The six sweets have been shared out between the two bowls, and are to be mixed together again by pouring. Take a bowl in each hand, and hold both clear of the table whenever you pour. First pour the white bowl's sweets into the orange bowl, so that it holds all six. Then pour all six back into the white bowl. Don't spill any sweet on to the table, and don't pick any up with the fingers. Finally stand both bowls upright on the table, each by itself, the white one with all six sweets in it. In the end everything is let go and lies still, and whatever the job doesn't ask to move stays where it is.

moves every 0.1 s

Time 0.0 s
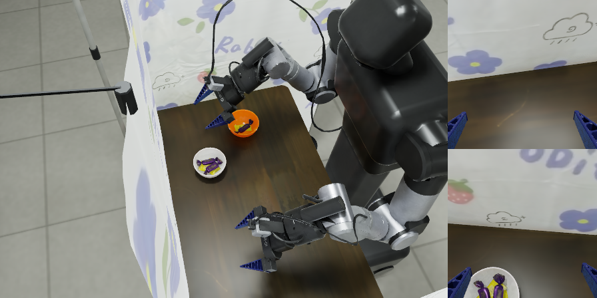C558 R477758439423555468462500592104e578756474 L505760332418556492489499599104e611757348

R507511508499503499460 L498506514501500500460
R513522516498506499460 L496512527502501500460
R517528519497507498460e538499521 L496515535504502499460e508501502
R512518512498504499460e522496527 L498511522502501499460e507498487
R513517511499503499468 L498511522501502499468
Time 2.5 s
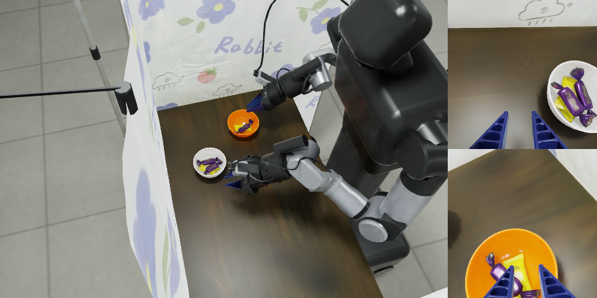C558 R518794474419558495509521597025e635731491 L496789397420559508494480598025e602757353

R515505511499504499500e509487504 L498509516
R514504510499504499500e508487506 L499508518502501500500e487497496
R512504505 L499506514e484495489
R509503505499502499500 L498505509
R508503505 L499504508500501499500
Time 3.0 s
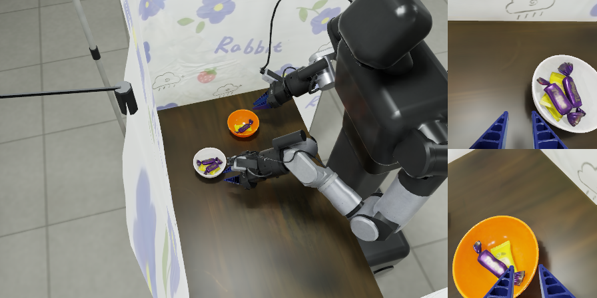C558 R523796478419559499515522596025e639726492 L495793403420560509495478597025e598756353

R506502504 L499503508e488496494
R505502504499502500500 L499502507e486495491
R505501504 L499503504
R505502504e501495506 L500503505
R505502504500501499500e500495507 L499503505
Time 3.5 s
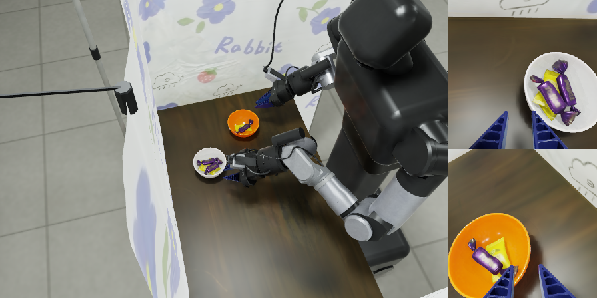C558 R525796480419559500517523596025e640724492 L495794406421560509495478597025e594755352

R504502501 L499501505e489495491
R502500501 L500500503e489495489
hold
hold
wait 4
R489510501500498500500 L490510502501496500500
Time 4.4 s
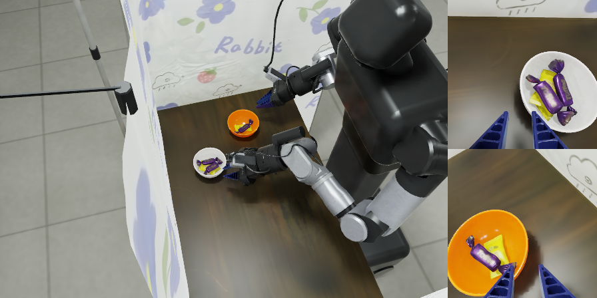C558 R526796480420560500517523596025e640723493 L495794407420560510495477597025e591753350

R481517501500496500500 L482517504501493500500
R484514502500497500500 L486513504500494500500
R487511501 L487510500e482492501
R486511501 L486509500e479490495
R487510501 L487508499
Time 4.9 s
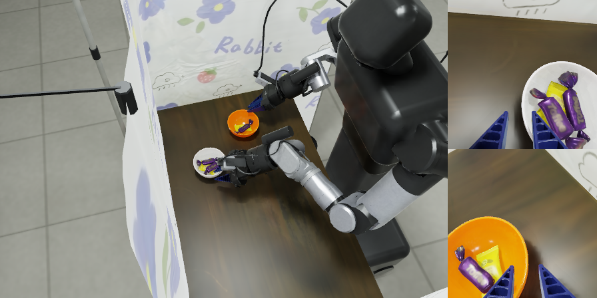C558 R518804480420560497513523596025e632731498 L487801408420560504487477596025e583751355

R492507501 L492506501
R493506501 L493505502
R494506501 L493504502e487492497
R494505501 L494503500e485491495
R495505501e493502506 L494502499
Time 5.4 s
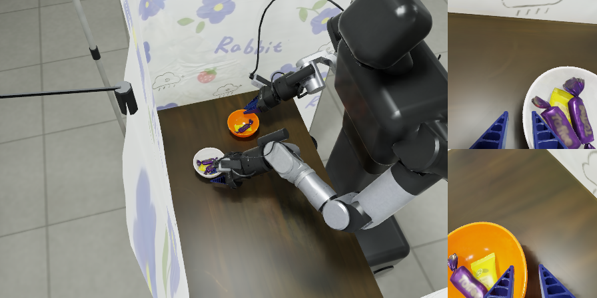C558 R515806481420560497514524596025e628734498 L483804408420560504487477596025e578748354

R495504501e494502506 L496503501
R496505499 L496503502
R496505499 L496502502e490493498
R498504499 L497501502e489492496
R499502499 L498499500
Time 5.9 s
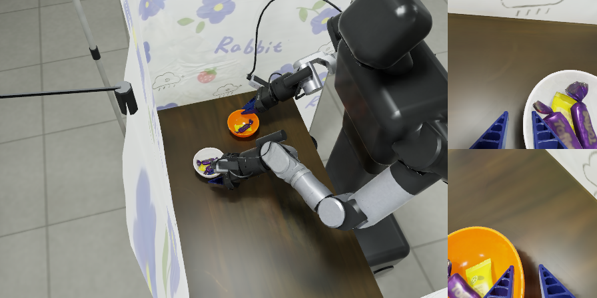C558 R513808481420560497514523596025e626735500 L482805408420560504487477596025e575746354

hold
hold
hold
hold
R501501500500499500476 L500500501500500500476
R501500500500499500476 L500500500500500500476
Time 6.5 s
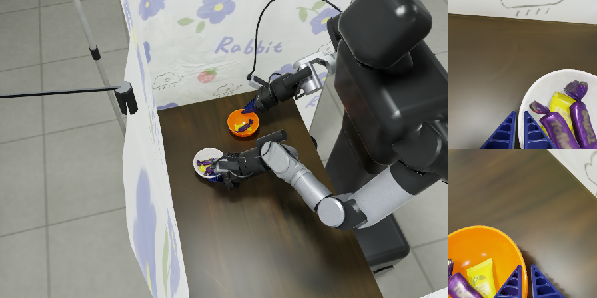C558 R513808481420560496513523596008e626735500 L482805408420560504487477596008e575746354

R501500500500500500490 L500500500500500500490
L500500500500500500495
L500500500500500500495
L500500500500500500495
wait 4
R493493491500499500497 L500490498
R486486482500498500497 L500480497
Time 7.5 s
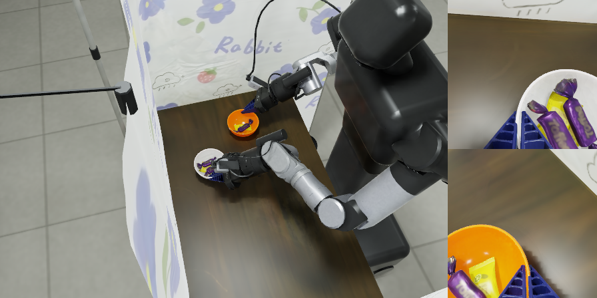C558 R512807479420560496513523597004e624736500 L482803407420560503487478597006e575745352

R481480474500496500497 L497473494
R481480471500495500497 L496473491500501501495
R486486479499496501497 L496482492e492491486
R488488478499495500497 L497483491499501502495e492490484
R487487473500494499497 L498480487498503501495
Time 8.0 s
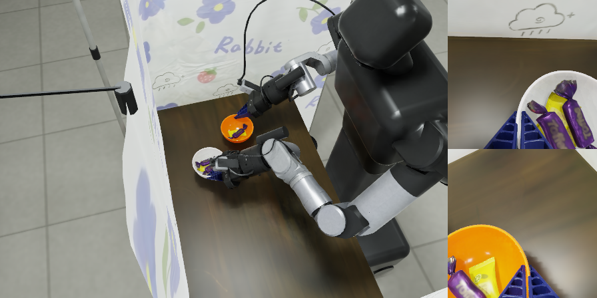C558 R505800467422562490505522597004e616740502 L481793402420560504489479597006e572742345

R485484471499494500497 L497481486
R486487471500492499497 L496480484499501502495
R486487469500491499497 L497481482498502502495
R486486468499491500497 L496481481499502501495
R487488467500490499497 L495481479499502501495
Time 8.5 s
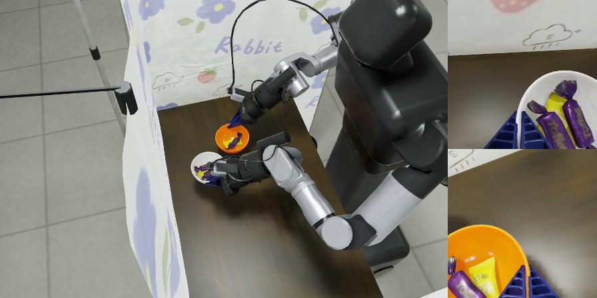C558 R499794452426564479491522597004e602744504 L480785393420560505493482598006e572737335

R487488466500489499497 L495481477498503502495
R486488465500489499497 L496481477498503502495
R491493481500494499497 L497487488
R491493480500493499497 L496488488498501502495
R491494472501490498497e470505493 L497486481497503502495e506494485
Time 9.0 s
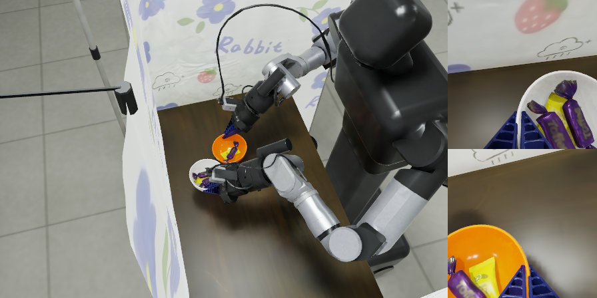C558 R494791438433567468475521595004e587746504 L479779383419558506497486599006e573732326

R487489465500489499497e465505489 L496483474497503502495
R492493478499493499497 L497489485
R492494478500492499497 L497489485499502502495
R491495470501489498497 L497487480497503502495
R488491466500488498497 L496485473496502502495
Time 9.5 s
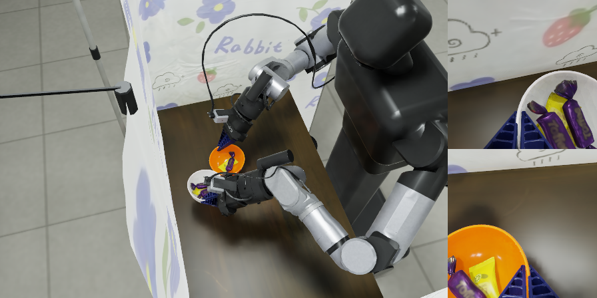C558 R490787423443569456459522588004e571747500 L478773371418557506501491600006e576727317

R489492467500488498497 L497485477496503502496
R489492467501488498497 L497485475496503503496
R491494468501489498497 L497486478496503503496
R490493467500488498497 L498487478495503502496
R491494465500487497497 L498487478495503503496
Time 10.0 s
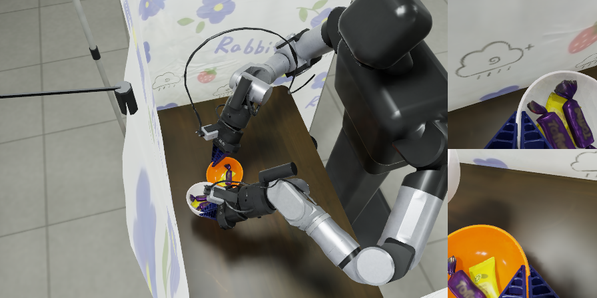C558 R486785406458572445441523577004e554744492 L478768359417555506507500600006e581720309

R490494470500489498497 L497487479495503503496e511493489
R492495472500490498497 L500490483494503503496e510496492
R493496475500491498497 L501490486495502503496
R494496478500492499497 L501492489495502503496
R495497482500493499497 L500493491496502502496
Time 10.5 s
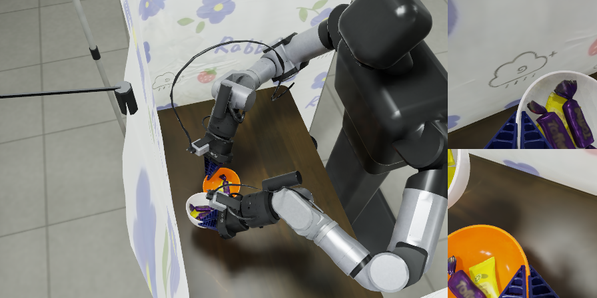C558 R483783394469574440429525566004e543740484 L478763351415552504510510599006e585717305

R497497486500495499497 L500495494497501501496
R497497489500497499497e494498487 L502495499496501503496
R498498489500497499497e495499487 L503496502494501503496
R497496490499497499497 L505499503495501502496
R498496493 L503497505496501502496
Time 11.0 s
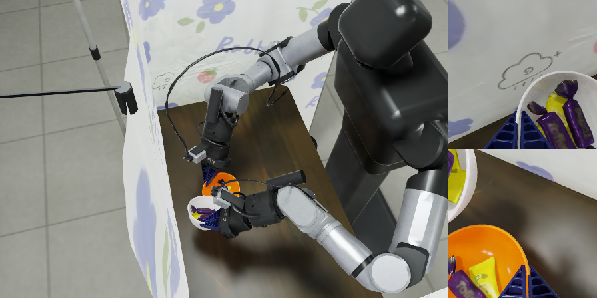C558 R482783388475574438425526561004e539738478 L479762349413549500511520597006e586717304

R498497494500498499497 L503498504497501502496
R498497493 L502497504497501502496
R498497493500498500497 L503498503496501502496
R500498494 L502498504497501502496
R500498496 L501500503
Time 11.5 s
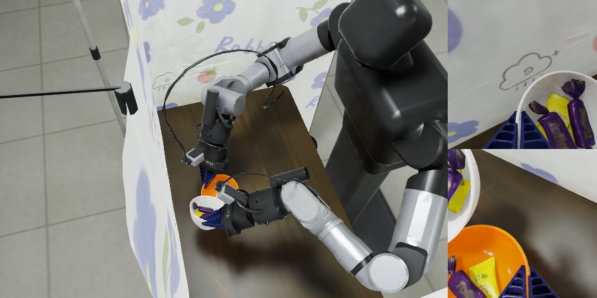C558 R481782386478575438423526559004e537736476 L480761350411546498512526596006e586718305

R500499497
R500499498
R500498498
R500498498
R500498498
R500498498
R500498499
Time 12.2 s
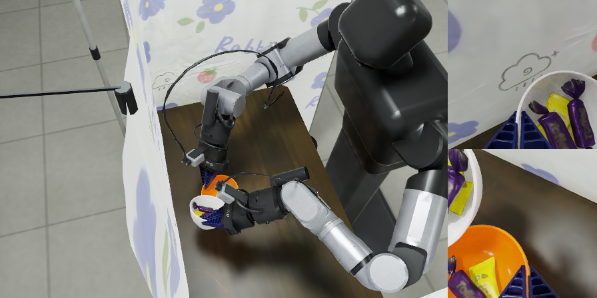C558 R481782386478575438423526558004e537736475 L480761350411546498512526596006e585718305

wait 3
R500500500500499499497 L500496504494503502496
R500500500500499497497 L499493508489505505496
R499501501500500497497 L499493511488506506496
R500501501500500498497 L499494510488505506496
R500501501500500498497 L500494509488504506496
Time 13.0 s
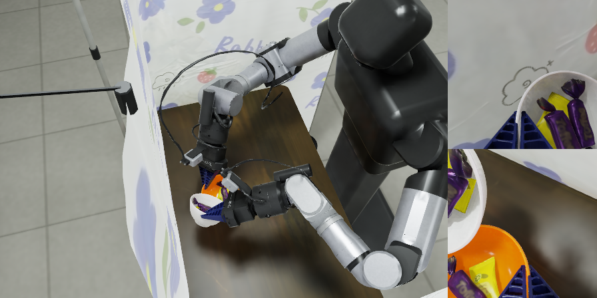C558 R481782386481575437424529558004e536736474 L480757354407537498516546587006e584720306

R500501500500499498497 L501495509489505505496
R500501499500499498497 L501496509490504505496
L501495509490504506496
R501501500499500498497 L503497509490503506496
L504497507491503505496
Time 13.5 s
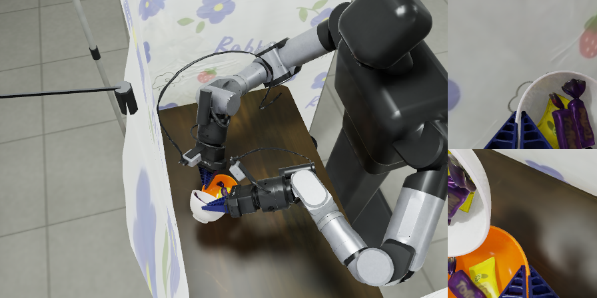C558 R481782385483575437424531557004e536735474 L480754359404526499516562577006e583722308

R500502500499499498497 L504498508491503505496
L503497507491502506496
L504500508492502505496
L504499506491502505496
R501500499499499499497 L505500506491502505496
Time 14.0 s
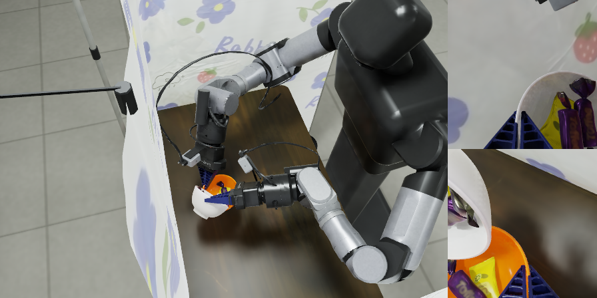C558 R481783386484575436424532557004e536735474 L482752364401516501512575565006e583726311

L505500506491501505496
R499500500498500500497 L505500506492501505496
R500500499 L505498507492501506496e504510505
R501501500498499500497 L505498506491501506496e504510505
R500500499496499501497 L505498506492501505496
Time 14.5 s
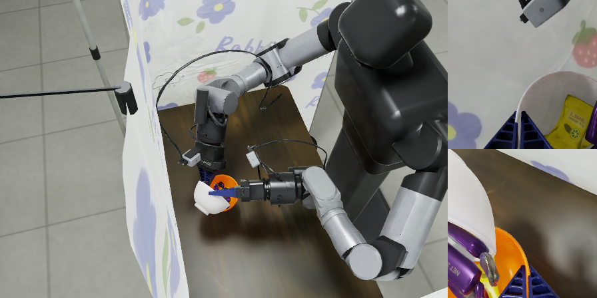C558 R481782385485573433423534554004e536736474 L485750368400504503504586550006e584730314

R499501500496500502497 L505497505491501505496
R499501500496500503497 L505496506491501506496
R499499499496500503497 L505496506492500506496
R499500500496500503497 L505497507492500506496
R499499500496499503497 L506497507492500506496
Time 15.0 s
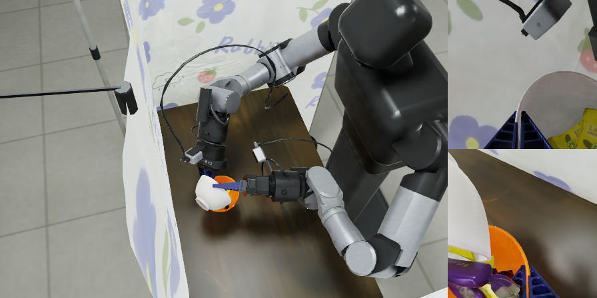C558 R481783384482568429421534552004e539738476 L488747373400492505494593536006e584733316

R499499500496499502497 L506498506491500506496
R498499500496500502497 L506498506491500506496
R499500500496500502497 L506499506491500506496
R500500500496500502497 L506499507492499506496
R499499500497500502497 L506499507492499506496
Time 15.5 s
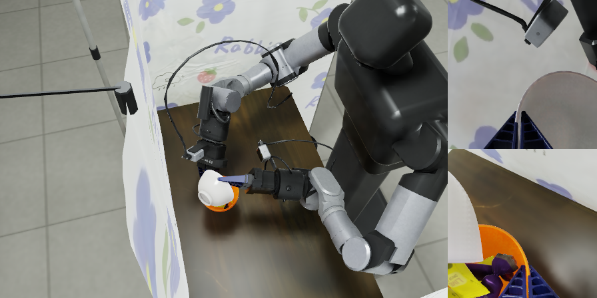C558 R481782384480563425420534549004e542740478 L491745377402481507483596522006e584735319

R500499499497500503497 L506499507491499506496
R500498499496500503497 L506500506490499506496
R500500500497499502497 L506500507491499506496
R499499500497499501497 L505500506493499505496
R499500500498500501497 L504500505494499504496
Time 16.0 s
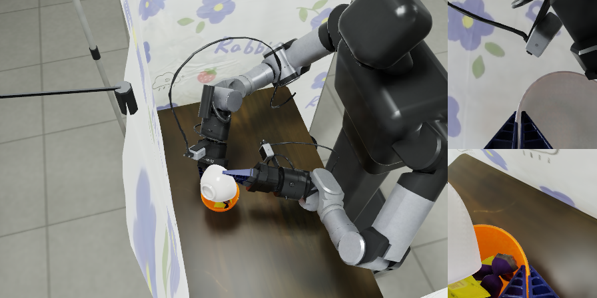C558 R481782384479558422418533546004e544741479 L494744381405472510472596507006e583738323

L502501501497499503496
R499500500 L502501501497499502496
R499499500498500501497 L503500502496499503496
L503500503496499503496
R500501500498500501497 L503501503495499503496
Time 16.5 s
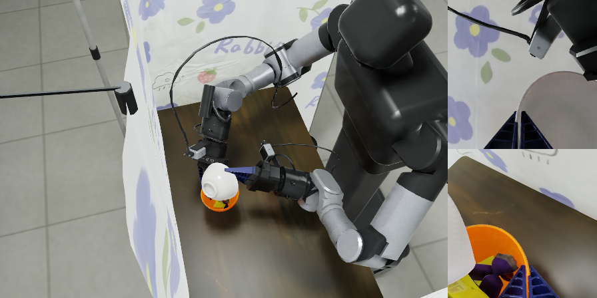C558 R480782384478557420417533546004e544742480 L496744383406467511467594500006e583739324

L502500502496499503496
hold
hold
hold
hold
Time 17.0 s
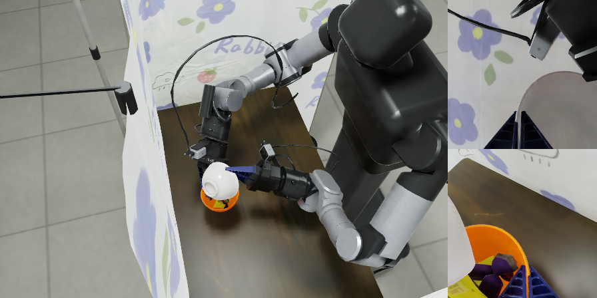C558 R480782383478556420417533545004e545742480 L496744384407466511466594498006e583739325

hold
hold
hold
R500500500500501500497 L493494492503500497496
R500499501500502501497 L485489484507499494496
R500499502501503501497 L483486479511499492496
